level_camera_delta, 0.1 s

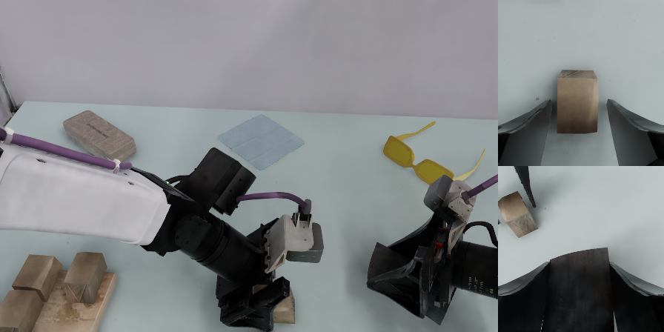R 193 495 351, -81 28 51, 54 3 84, 61. L 33 537 320, 71 71 -4, -3 -3 -100, 62. Camera 565, 1 67 75, 100 -1 0

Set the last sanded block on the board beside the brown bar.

R515501508501507500482 L509492502502501506501
